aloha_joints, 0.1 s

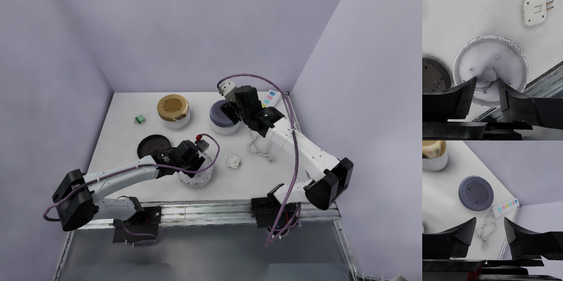R joints 32 78 75 -31 21 -24, 364 -165 274, 85 10 -51, 41 -75 52, 71. L joints -56 77 48 -28 -8 -8, 185 57 92, 42 -39 -82, -71 -70 -3, 55. Camera -135 6 857, 51 -5 -86, -8 -100 2
[-0.982, 1.336, 0.843, -0.488, -0.137, -0.141, 0.64, 0.560, 1.359, 1.309, -0.542, 0.367, -0.413, 0.82]

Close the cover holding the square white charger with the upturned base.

[-0.982, 1.321, 0.881, -0.535, -0.137, -0.151, 0.64, 0.560, 1.359, 1.309, -0.542, 0.367, -0.413, 0.81]
